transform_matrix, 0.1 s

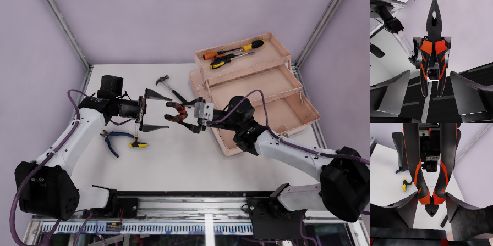R 258 38 270, 20 98 0, 85 -17 50, 55. L 242 85 296, 4 -95 -31, 86 -13 50, 82. Camera -126 11 858, 51 2 -86, 1 -100 -2
right matrix: -0.487 0.850 0.198 0.258 0.102 -0.170 0.980 0.038 0.867 0.498 -0.004 0.270; gripper: 0.055
left matrix: 0.512 0.858 0.039 0.242 0.289 -0.129 -0.948 0.085 -0.809 0.497 -0.314 0.296; gripper: 0.082

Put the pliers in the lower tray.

right matrix: -0.200 0.946 0.255 0.259 0.129 -0.233 0.964 0.005 0.971 0.226 -0.075 0.263; gripper: 0.015
left matrix: 0.553 0.825 0.117 0.253 0.426 -0.159 -0.891 0.140 -0.717 0.542 -0.439 0.284; gripper: 0.081
